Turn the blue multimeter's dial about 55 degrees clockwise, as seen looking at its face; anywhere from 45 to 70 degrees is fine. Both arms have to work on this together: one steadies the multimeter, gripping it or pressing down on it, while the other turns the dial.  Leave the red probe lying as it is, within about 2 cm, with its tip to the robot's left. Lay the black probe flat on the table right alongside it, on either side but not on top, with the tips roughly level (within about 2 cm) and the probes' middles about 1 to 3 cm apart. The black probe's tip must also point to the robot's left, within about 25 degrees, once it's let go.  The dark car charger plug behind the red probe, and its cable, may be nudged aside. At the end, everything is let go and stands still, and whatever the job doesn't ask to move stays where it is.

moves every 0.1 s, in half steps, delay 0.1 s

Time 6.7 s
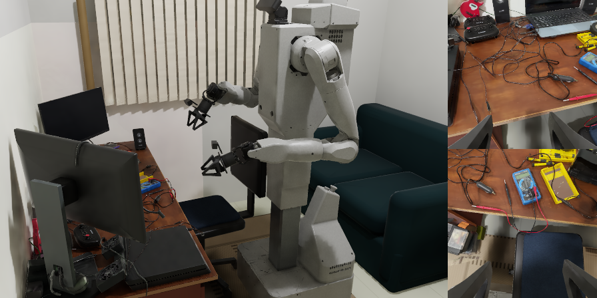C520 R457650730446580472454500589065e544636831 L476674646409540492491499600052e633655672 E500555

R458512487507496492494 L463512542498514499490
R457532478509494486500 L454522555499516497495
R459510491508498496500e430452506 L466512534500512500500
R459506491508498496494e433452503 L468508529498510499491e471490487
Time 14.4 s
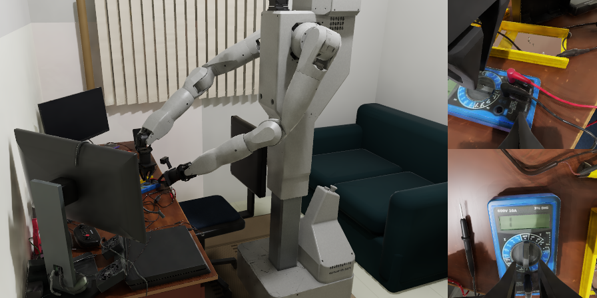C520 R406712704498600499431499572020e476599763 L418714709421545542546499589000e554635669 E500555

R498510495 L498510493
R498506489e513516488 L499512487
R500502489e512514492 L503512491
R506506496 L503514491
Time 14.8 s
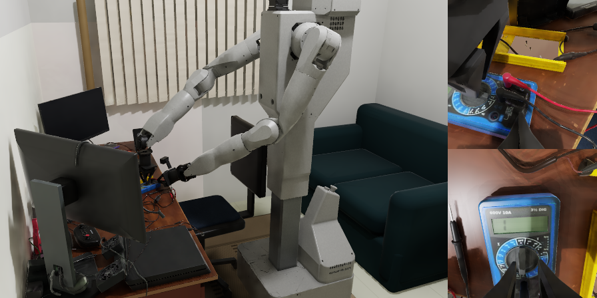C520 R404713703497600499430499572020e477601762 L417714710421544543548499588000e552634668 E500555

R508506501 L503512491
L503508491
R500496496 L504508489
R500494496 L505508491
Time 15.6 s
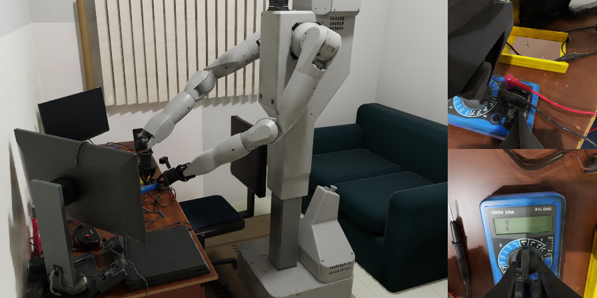C520 R405714704498600499430499572020e478602761 L417714710421544543548500588000e552634669 E500555

L502504494
L504504495
L502504494
L502504494
R500498496 L504504495
R498500495 L501502496
R500500494500498500495 L501502496
R500500496500498500495 L501504496
R498498499500498500483 L501502496
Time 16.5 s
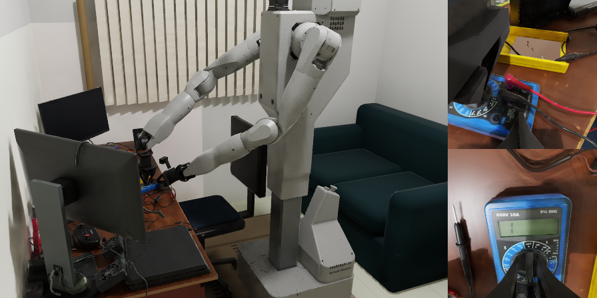C520 R406715703499600499430500572015e478602760 L417714710421544543548500588000e552634669 E500555

R497498501500500500486 L501502496
R503498499500500500494 L501504496
R503498497500500500494 L501504496
R499498502500500500494 L501502496
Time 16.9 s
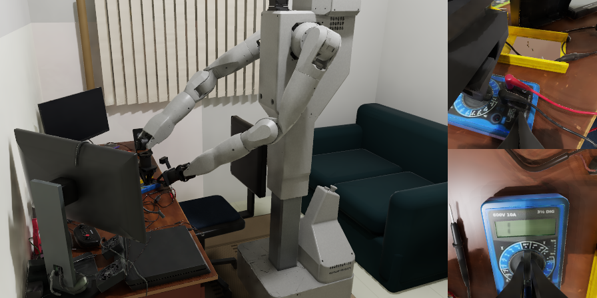C520 R405715703498600499430500572007e478602760 L417714710421544543548500588000e552634669 E500555

R500498500500510500495 L501502496
R499498502500524500494 L503504497
R498498499500540500494 L503504497
R500496500498550499494 L501502496
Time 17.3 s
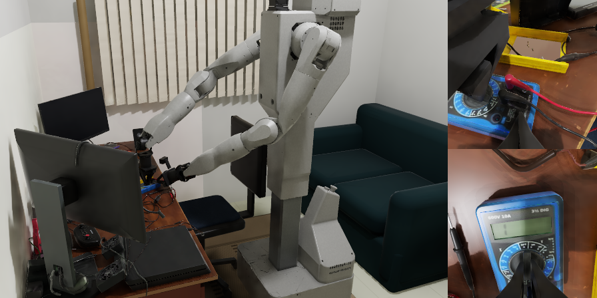C520 R405715703498600499443500582007e479603759 L417714710421544543548500588000e552634669 E500555

R501498498498556499494 L501502496
R503502503498560499494 L501502496
R506502502499562497495 L503502497
R505502504499562497495 L503502497
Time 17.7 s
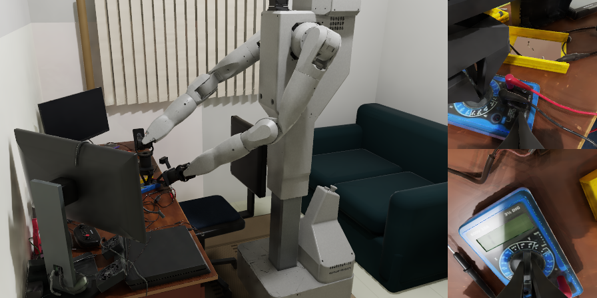C520 R405715703498600499482501598007e482607759 L417714710421544543547500588000e552634669 E500555

R506502502499556497494 L503504497
R506504502501552498494 L503504499
R506504502501540498495 L503502499
R506502500501530498495 L503502499
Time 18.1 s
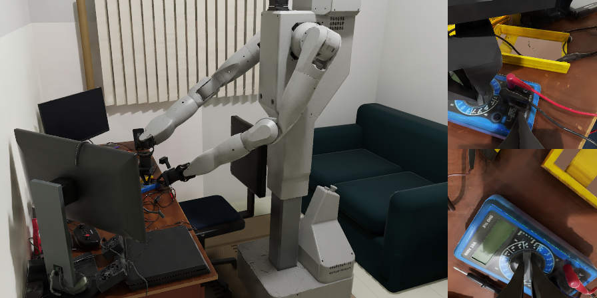C520 R405715703498600499519501598007e485610759 L417714710421544543547500588000e552634668 E500555

R504500500500514500495
Re510510495 L503502499
Re510508495 L503502499
L503502499
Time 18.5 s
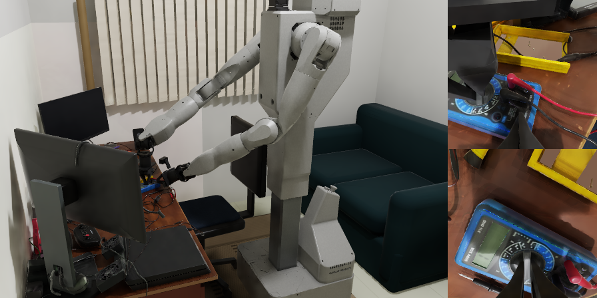C520 R405715703498600498526502597007e486611758 L417714710421544542547500588000e552634668 E500555

R503502503 L503502499
L503502499
hold
hold
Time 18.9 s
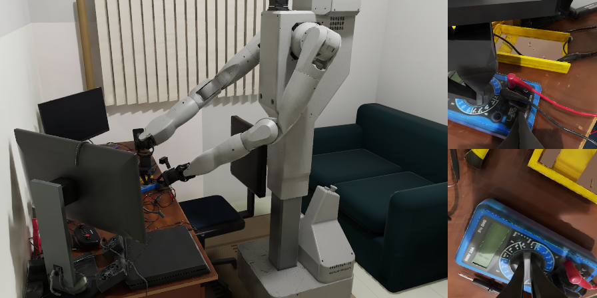C520 R405715703498600499525502597007e486612758 L417714710421544542547500588000e552634668 E500555

L503502499
R503498499501500498514
R501496498500500500506 L504502500
R501496498500500500512 L504500500
R497496503500502500505 L504498500
R497488503500502500507 L510488497
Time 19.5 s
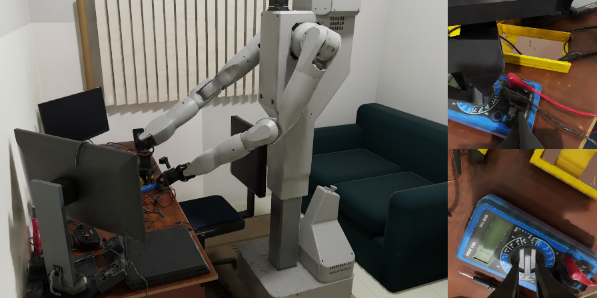C520 R405714703499600499524501597018e487612758 L417714709421544542547500588000e553635667 E500555

R499480502e508508514 L512478496
R500472500499498502500e508510524 L516464491e536516456
R507476503499494502500 L517452494e540516451
R516484504499486502500 L520440480502504507500
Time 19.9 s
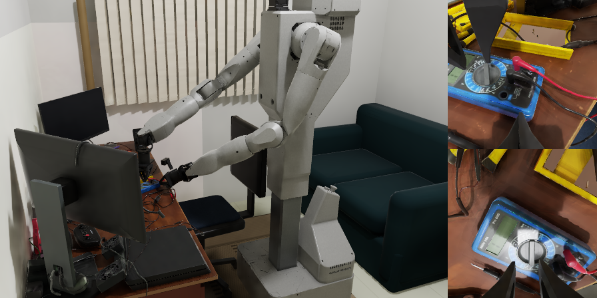C520 R405709702497600499523502597021e487613761 L423714706423549541547499588000e560637661 E500555

R515486501499480502500 L524436469504502508500
R513492499500474504500 L534444461504502506500
R515498495500470504500 L542456456502502505500
R515500495499476504500 L533462469502502505500
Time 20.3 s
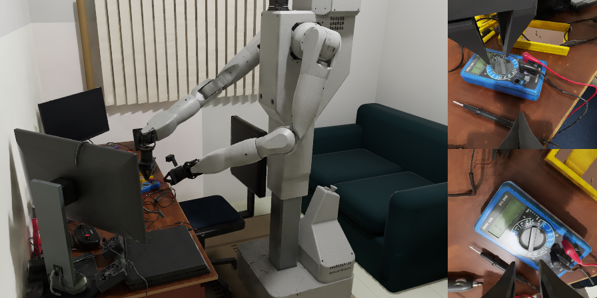C520 R408707701496600498506502600021e487613766 L430707696422548540546501589000e570640651 E500555

R514500497499478504505 L532460471504502506500
R514500497500474504505 L533454469506502507500
R511500498500476504500e482478525 L529452481506504507500
R511498493500476504500e476472523 L532460471502504505500
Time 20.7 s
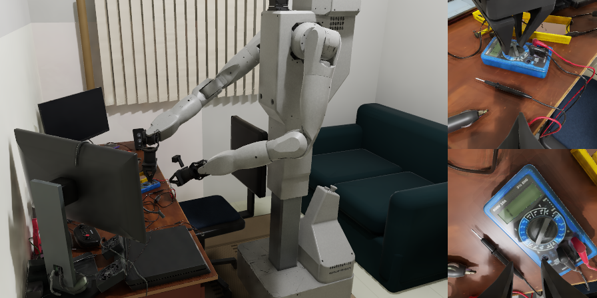C520 R413710699495600497488502599026e487613770 L438703688422548541546500589000e581642642 E500555

R505490493500474506500 L534456466504502506500
R490478492497478507500 L530458471504502506500e546498474
R501486492498476506500 L533460469504502506500
R511496493500472506500e479472518 L536458471504504506500
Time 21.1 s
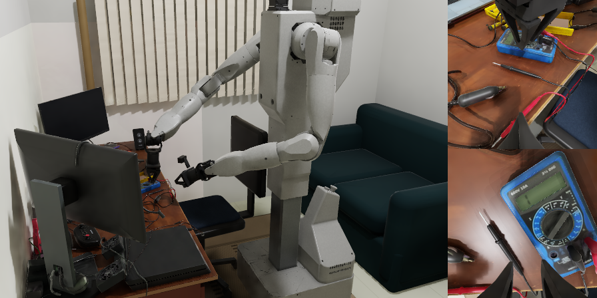C520 R413708697491600495472502596026e484609773 L445701676422549539545501589000e590641635 E500555

R511496493499476504500e477468515 L530456481504504506500
R507492494499478504500 L534462472502504505500
R498482489497474507500 L534456466504502506500
R501486492500476506500 L529456473504504506500
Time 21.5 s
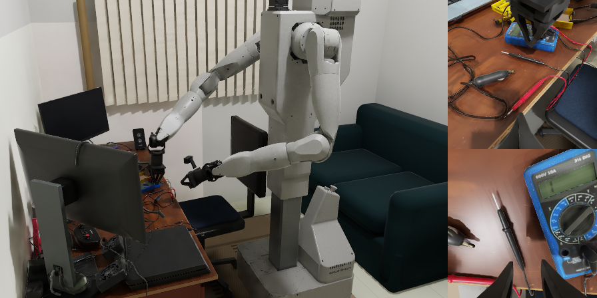C520 R417709695490599493454502589026e481606776 L454697670422548540546500589000e599640629 E500555

R509496493499478504505e481472506 L531460469502502505500
R509498493499478504505e482472504 L531458473504504506500
R503494493500478506500 L531458480504504506500
R492486493498488506500 L516468491504502506500e524494492
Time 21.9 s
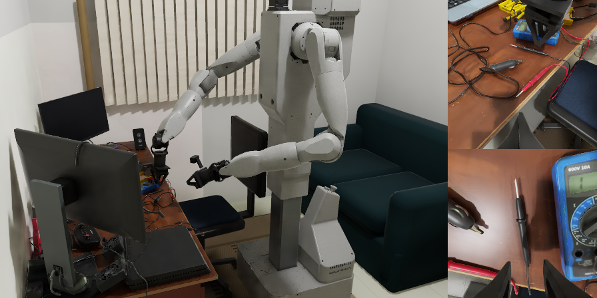C520 R421711695489599492440500580030e479603777 L462694661423549540546500589000e606637623 E500555

R496492494499492502500 L510470495504502506500e518496498
R501500498499492502500 L507466505506504507500
R503504499499492502500 L506464507504504506500
R503502499 L506470502502504505500
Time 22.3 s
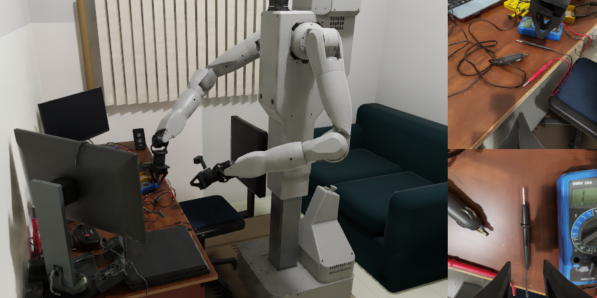C520 R421711694489599491436500577030e478602777 L465693657423549540546500589000e611636620 E500555

R497498497499496502500 L503470503504502506500
R497496497 L499468504504502508500
R498498495 L497468507504504508500
R498500495497498501500 L499470508504504506500
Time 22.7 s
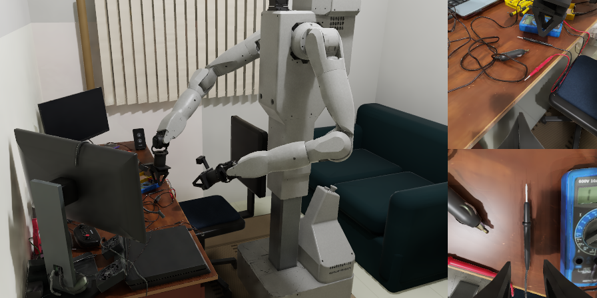C520 R421711694489599491435500576030e478601777 L468693654423549540546500589000e613635618 E500555

R499504497 L500470506504504506500
L497470509504502508500
R496500500 L493472514504502508500
L489472519506502507500
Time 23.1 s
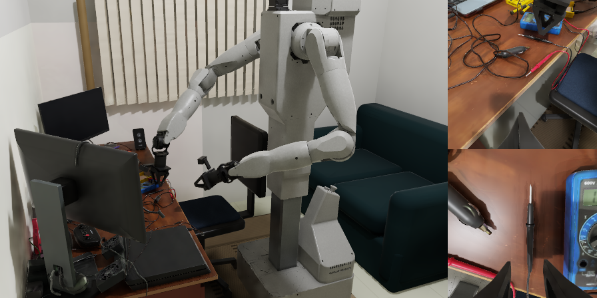C520 R421712693489599490434500575030e478602776 L470692653423550540546500589000e615634617 E500555

L487472519506504507500
L487472519504504508500
L491480514502502505500
L495486509
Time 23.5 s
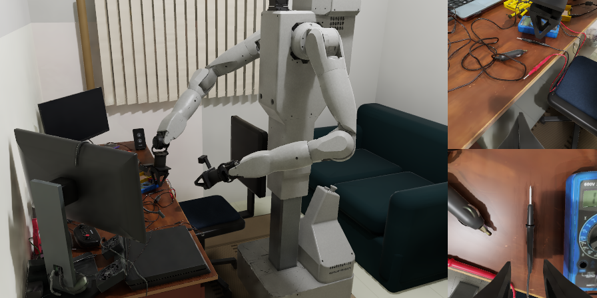C520 R421712693489599489434500575030e478602776 L469690654422548541547500588000e615634617 E500555

L495492507
L497494503
L497496501
hold
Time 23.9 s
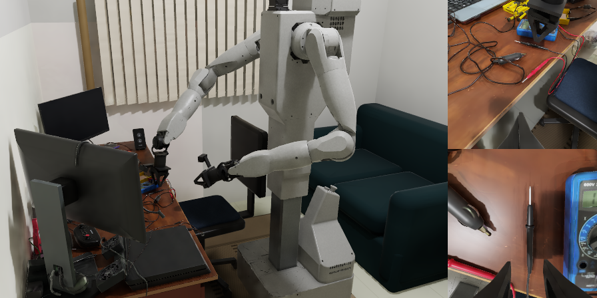C520 R421712693488599489434500575030e478602776 L469690655422547542547500588000e615634617 E500555

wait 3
R498508499
R496518499
R496524499502498501500
R500520496
R500516496
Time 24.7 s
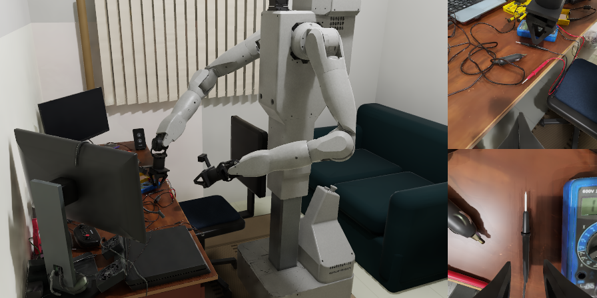C520 R419715693488599490433499574030e479603773 L469690655422547542547500588000e615634617 E500555

R500514496e515518488
R500512500e515518495
R511520504
R511520504
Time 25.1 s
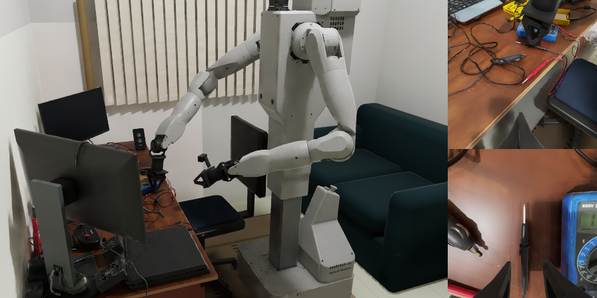C520 R418717692487599489433499574030e480605771 L469690655422547542547500588000e615634617 E500555

R507514503
R504508500
R504504500
R504504501
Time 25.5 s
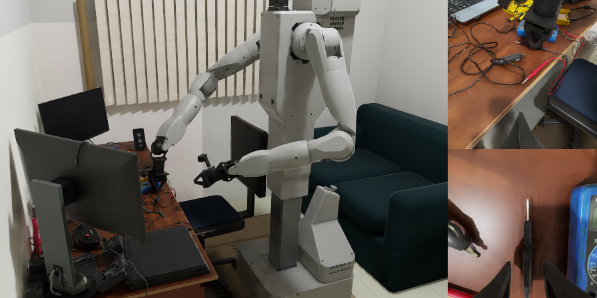C520 R418718692487599489433499574030e481606770 L469690655422547542547500588000e615634617 E500555

R504502501
R504502501
R506502502
R506502502
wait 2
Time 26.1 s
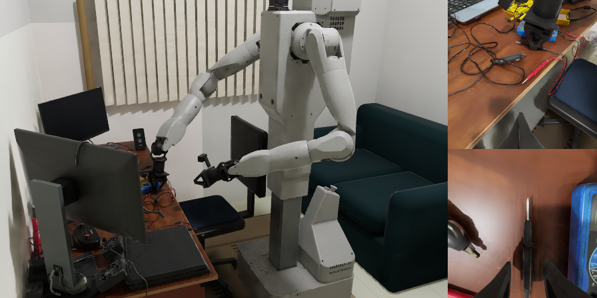C520 R419719692488599490433500574030e481606770 L469690655422547542547500588000e615634617 E500555

hold
hold
R497500501500500500484
R497502501500500500484
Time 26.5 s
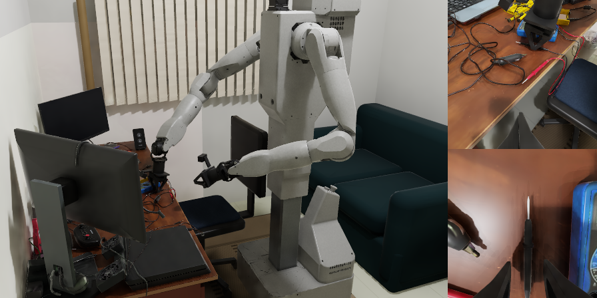C520 R419719692488599490433500574023e481606770 L469690655422547542547500588000e615634617 E500555

R498500499500500500483
R501498498500500500494
hold
hold
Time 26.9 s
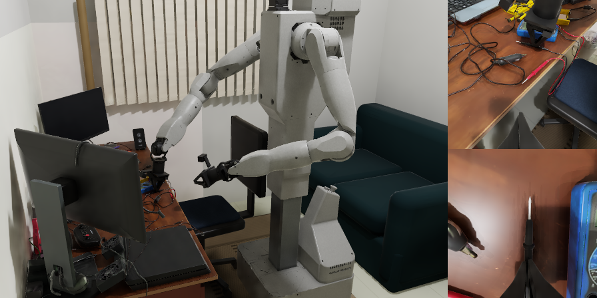C520 R419719692488599490433499574003e481606770 L469690655422547542547500588000e615634617 E500555

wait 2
R500494500500498500500
R500488500500496500500
R499478502500490500500
R500468500498486499500
R499466502500478500500
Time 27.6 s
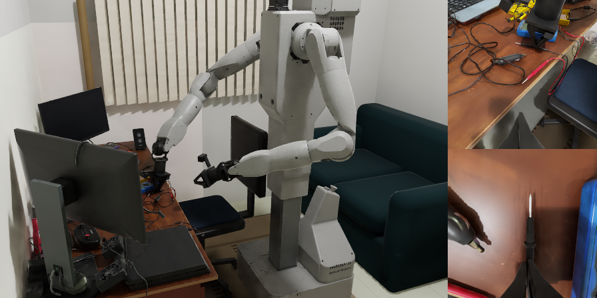C520 R422719692490599489429501570003e480605771 L469690655422547542547500588000e615634617 E500555

R493466502501472503500
R495472496501466503500e489482511
R501482492499464502500e495490507
R507492494499464502500
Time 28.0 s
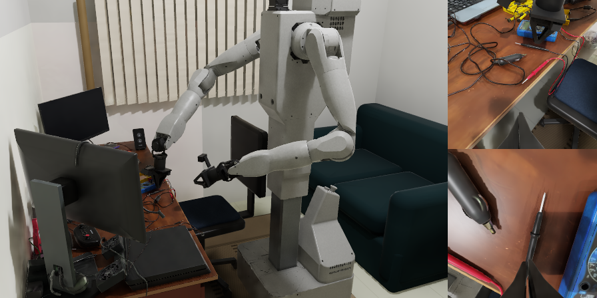C520 R420713691491599486415499552003e477601773 L469690655422547542547500588000e615634617 E500555

R517502500502462501500
R510496497501462503500
R502488490499462502500e500496500
R497480480497462503500e503502499
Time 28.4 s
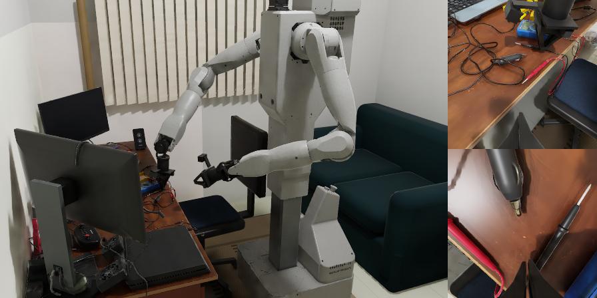C520 R426716692495599487403499526003e476599774 L469690655422547542547500588000e615634617 E500555

R507492486497464501500
R519506501503462499500
R516502497502462501500
R509494482499464502500e507508492
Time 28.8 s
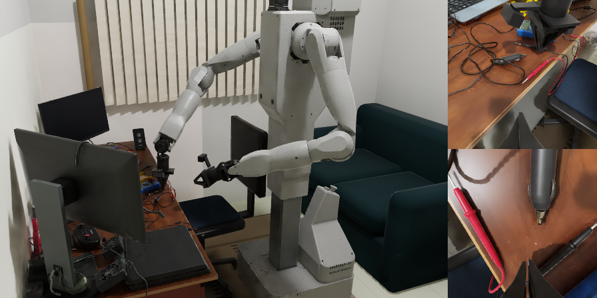C520 R430718692500599486400500500003e475598772 L469690655422547542547500588000e615634617 E500555

R500488472499470504500e512518492
R504498482497484501500
R514512497501490498500
R514514497501490498500
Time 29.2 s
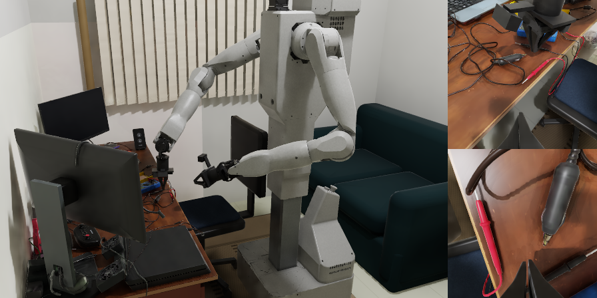C520 R430715686501599484401498484003e476600770 L469690655422547542547500588000e615634617 E500555

R505506491502490501500e518526496
R506500485499492502500e523530496
R513510488498494499500
R520516499503494497500
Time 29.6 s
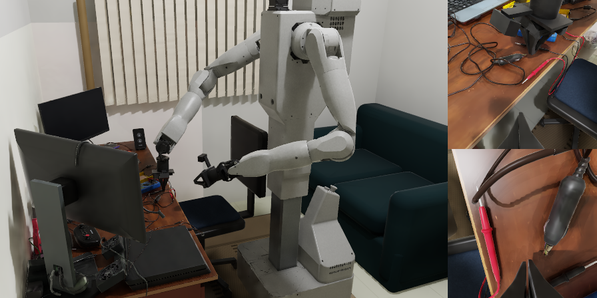C520 R431716684501599484402497478003e479603769 L469690655422547542547500588000e615634617 E500555

R507508498
R498496495e511512500
R495494496e511512504
hold
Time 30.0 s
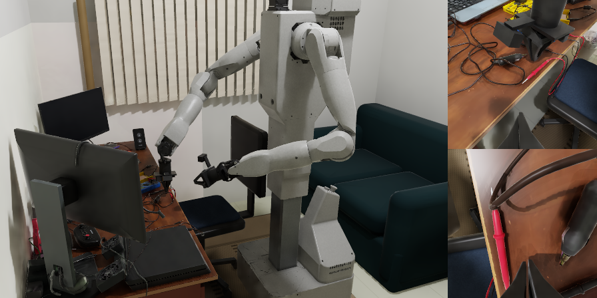C520 R431716682501599484403497476003e480605769 L469690655422547542547500588000e615634617 E500555

R505506510
R504504508
R497496501
R496494500
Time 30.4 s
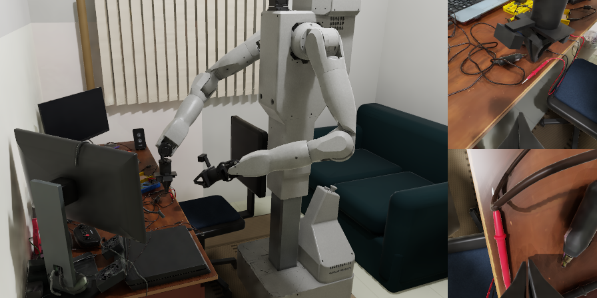C520 R432718684502599485403498476003e481606769 L469690655422547542547500588000e615634617 E500555

R496496500
hold
hold
hold
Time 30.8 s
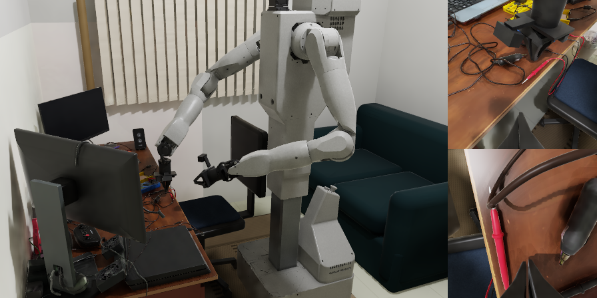C520 R432718684502599485403498477003e481606770 L469690655422547542547500588000e615634617 E500555

hold
R500492500
R502486501
R499476504499504502505
R497468503497506501505e505502526
R492470505498516499507e510508525
R489478511500524500506
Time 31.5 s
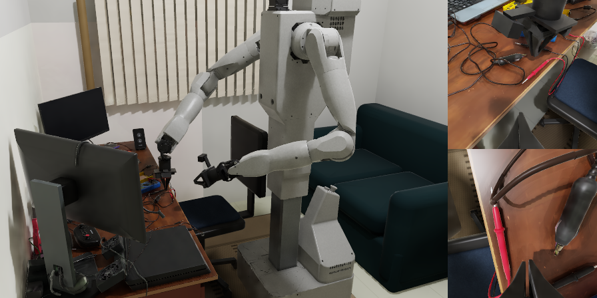C520 R429711683500599484402497483005e481606773 L469690655422547542547500588000e615634617 E500555

R498496516501530498507
R501502515501534498505
R496502516501538498507
R494500515499538497505
